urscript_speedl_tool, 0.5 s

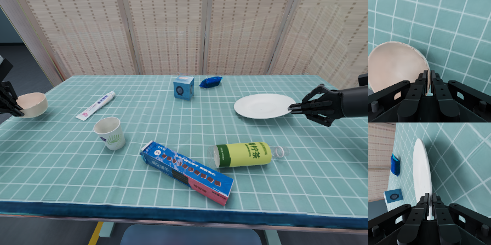R 355 293 378, -56 59 58, 41 81 -42, 5. L -566 290 388, -5 98 21, 21 22 -95, 5. Camera 362, -1 67 74, 100 2 0

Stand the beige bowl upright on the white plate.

speedl(in_tool([-0.031, -0.107, -0.049, -0.01, -0.10, -0.09]), a=5) # right
rq_move(255) # right
speedl(in_tool([0.067, 0.002, -0.043, 0.00, 0.00, 0.00]), a=5) # left
rq_move(255) # left
